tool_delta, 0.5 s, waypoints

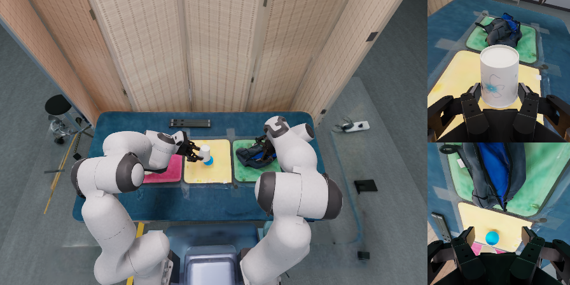R 236 1082 606, -53 84 15, 15 26 -95, 70. L -71 1136 629, 78 62 8, 21 -15 -97, 57. Camera 1251, 1 85 53, 100 -1 0

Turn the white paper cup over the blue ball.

R500500500499499500499 L507502513497512517500
